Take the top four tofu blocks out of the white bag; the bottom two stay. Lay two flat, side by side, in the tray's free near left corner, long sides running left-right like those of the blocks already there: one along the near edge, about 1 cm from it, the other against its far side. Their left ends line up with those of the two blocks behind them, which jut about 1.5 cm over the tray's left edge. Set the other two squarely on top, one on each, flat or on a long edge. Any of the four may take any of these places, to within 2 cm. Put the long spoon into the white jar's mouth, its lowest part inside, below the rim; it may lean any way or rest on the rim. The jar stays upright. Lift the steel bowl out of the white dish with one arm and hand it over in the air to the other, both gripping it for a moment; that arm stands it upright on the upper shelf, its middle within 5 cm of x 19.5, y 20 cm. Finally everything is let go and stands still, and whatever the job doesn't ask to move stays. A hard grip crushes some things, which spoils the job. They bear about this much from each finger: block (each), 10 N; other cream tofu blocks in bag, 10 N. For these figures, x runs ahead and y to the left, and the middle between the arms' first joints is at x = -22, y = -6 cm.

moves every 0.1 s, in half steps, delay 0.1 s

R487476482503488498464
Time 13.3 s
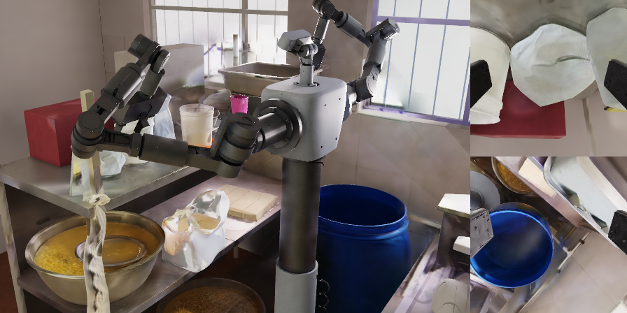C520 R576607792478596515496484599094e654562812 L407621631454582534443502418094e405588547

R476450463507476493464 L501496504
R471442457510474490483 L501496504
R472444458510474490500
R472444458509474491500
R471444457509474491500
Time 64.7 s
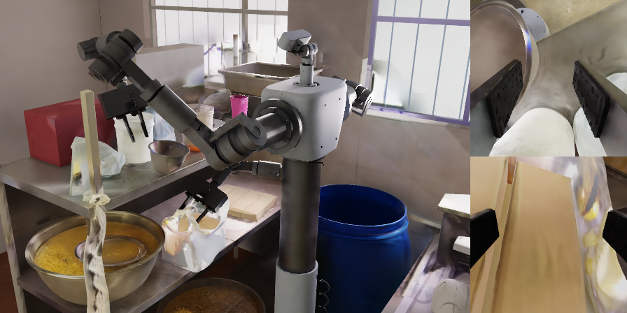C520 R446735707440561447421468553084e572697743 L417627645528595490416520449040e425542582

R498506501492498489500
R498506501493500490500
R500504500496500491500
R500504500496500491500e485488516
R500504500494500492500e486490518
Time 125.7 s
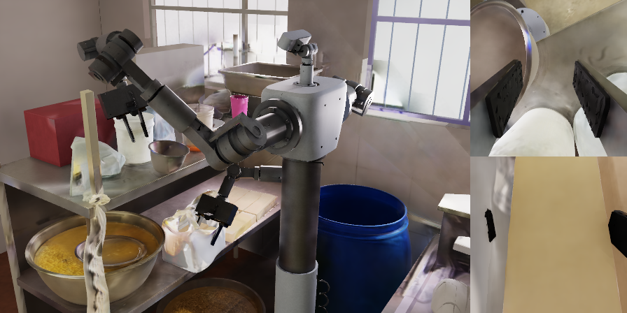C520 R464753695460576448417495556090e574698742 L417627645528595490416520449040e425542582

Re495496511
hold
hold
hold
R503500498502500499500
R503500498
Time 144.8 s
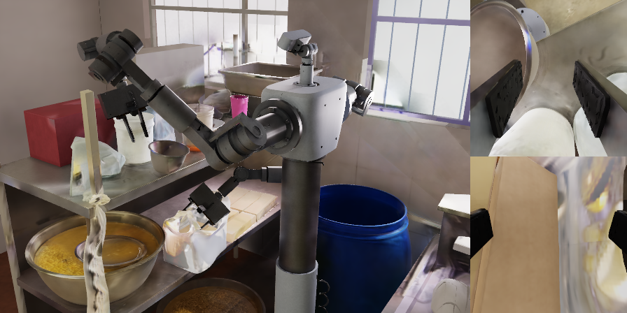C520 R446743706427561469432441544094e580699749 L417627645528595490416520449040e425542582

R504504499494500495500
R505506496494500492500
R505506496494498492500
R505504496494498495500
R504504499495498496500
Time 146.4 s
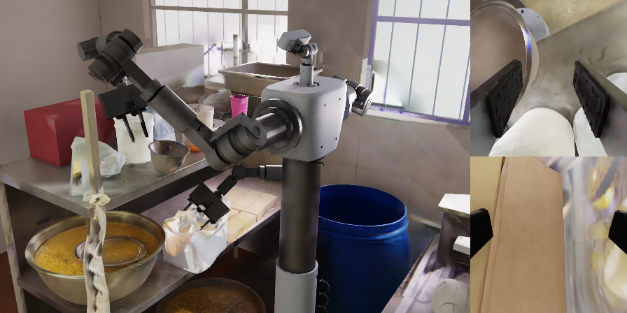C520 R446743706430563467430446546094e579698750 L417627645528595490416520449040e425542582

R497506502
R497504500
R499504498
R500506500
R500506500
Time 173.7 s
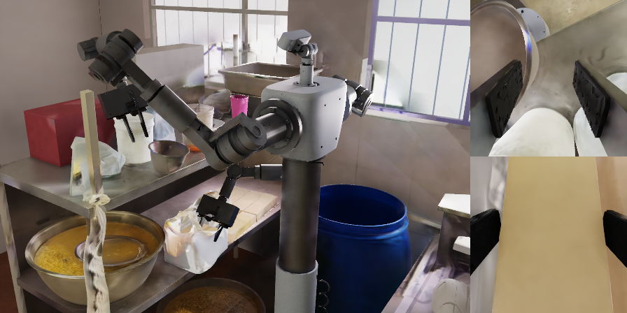C520 R466754693460577450416492554078e574697749 L417627645528595490416520449041e425542582

hold
R499498498500500503506
R500496497501502504500
R500496497502502506500
R500496497503500508500
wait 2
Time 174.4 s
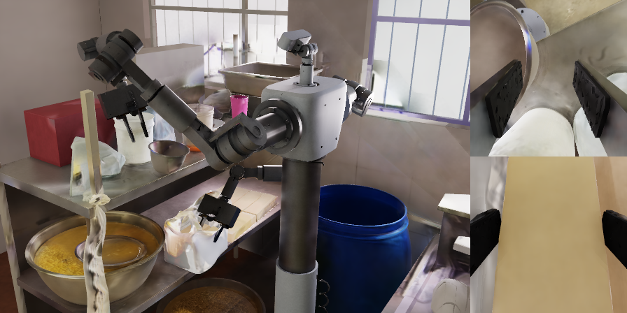C520 R466753693457576452417488555077e577698749 L417627645528595490416520449041e425542582

hold
hold
R500498500502500503500
R500496500505500506500
R500496500506500508500
R502498499506500508500
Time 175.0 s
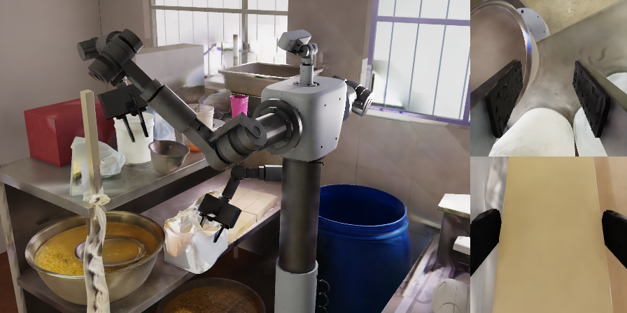C520 R466753693455576453418484555077e578698749 L417627645528595490416520449041e425542582

R502498499506500508500
R502496499506500508500
R502496499506500508500
R502496499507500510500
R502498499505498506500
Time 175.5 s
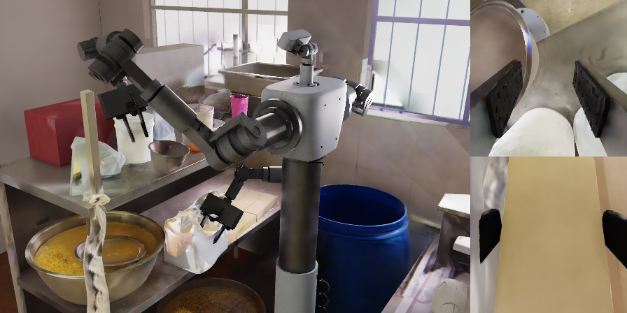C520 R466752693449575458419475554078e582700748 L417627645528595490416520449041e425542582

hold
hold
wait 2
R500498500502500503500
R500496500504500505500
R500496500505500506500
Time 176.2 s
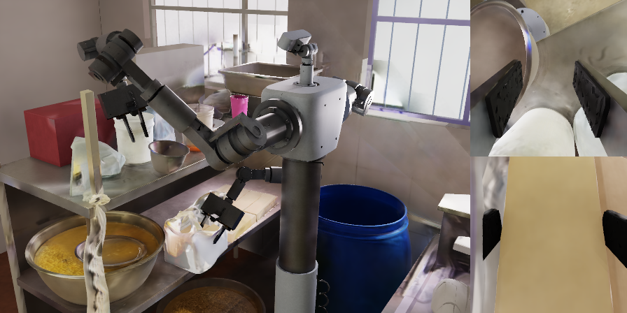C520 R466752693447574459420472553078e584700748 L417627645528595490416520449041e425542582

R502496499504500509500
R503498500505500511500
R503498500507500510500
R502498499507500510500
R502498499507500510500
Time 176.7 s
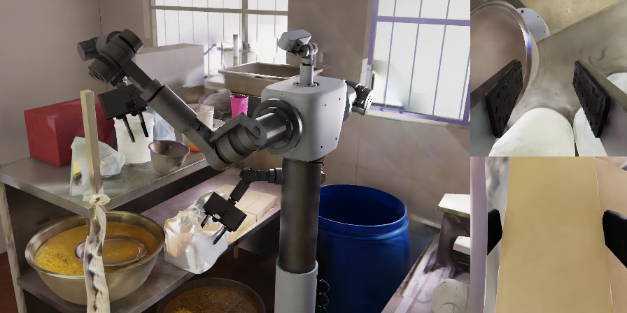C520 R467751693441572462422463551078e588702747 L417627645528595490416520449041e425542582

R502498499507500510500
R502498499505500511500
R502498499503500508500
hold
hold
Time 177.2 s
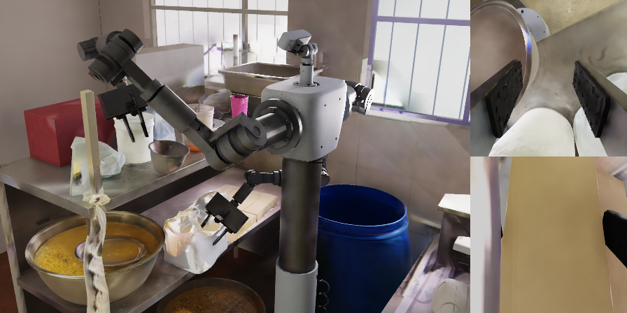C520 R467750692436568465425455549078e592703746 L417627645528595490416520449041e425542582

hold
R501498502506500505500
R504498502509502509500
R503498500505502506500
R502500499504500509500
R503500498507500513500
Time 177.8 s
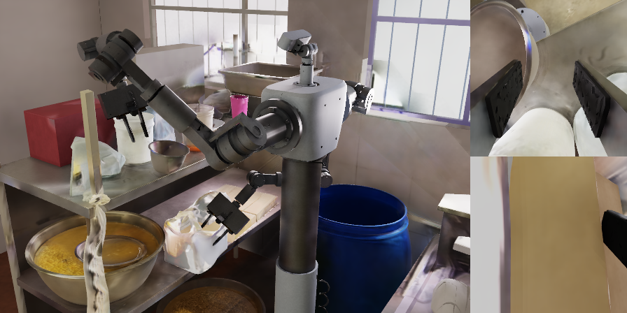C520 R467749692432566468428449547078e595704745 L417627645528595490416520449041e425542582

R504500499508500511500
R503500498508500511500
R503502498509500513500
R503500498507500513500
R503502498507500513500
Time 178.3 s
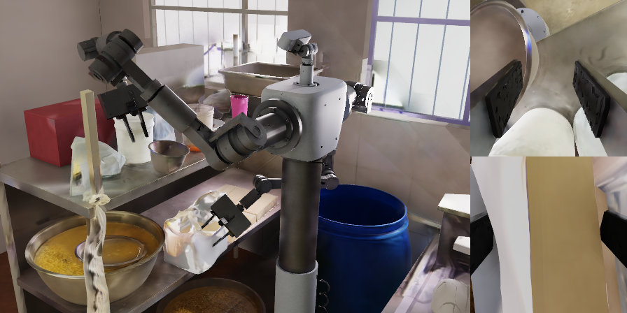C520 R468749691425560473435437543078e601705742 L417627645528595490416520449041e425542582

R504504499508500511500
R506502498508500511500
R504502499505500506500
hold
hold
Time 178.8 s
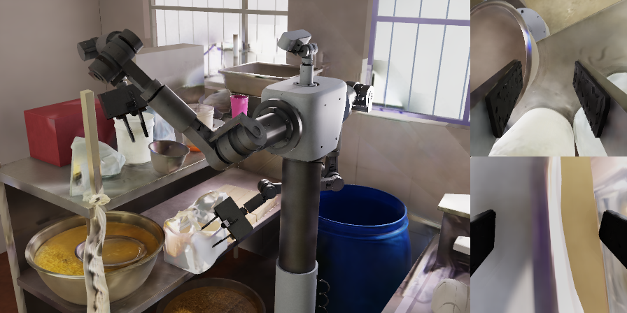C520 R468749690419554476441429539077e606706739 L417627645528595490416520449041e425542582

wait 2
R502502499502502503500
R502504496504502505500
R503504498505500506500
R502504499505500506500
R502504499505500506500
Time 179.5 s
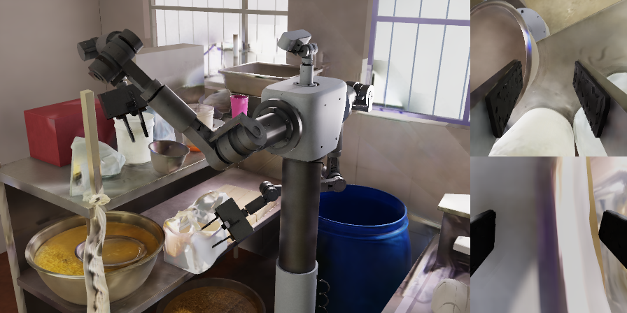C520 R468749690417551478445426537077e608706738 L417627645528595490416520449041e425542582

R503504498506500508500
R504504499507500510500
R504504499507500510500
R503504498506500508500
R504504499506500508500
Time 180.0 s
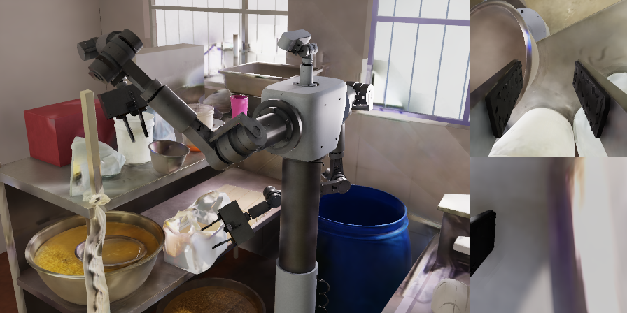C520 R469749690413544480452419533077e612706735 L417627645528595490416520449041e425542582

R503504500505500506500
hold
hold
hold
hold
